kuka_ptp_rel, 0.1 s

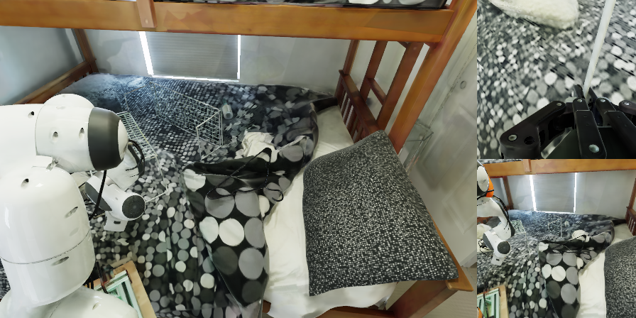R joints 40 17 30 -143 133 148 11, 104 527 121, -21 79 -58, 97 25 -1, 7. Camera 162 -302 906, 43 63 -65, 82 -57 0

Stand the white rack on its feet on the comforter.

PTP_REL {A1 0.15, A2 -0.02, A3 0.02, A4 0.09, A5 0.36, A6 0.35, A7 -0.08}
GRIP(40.0)
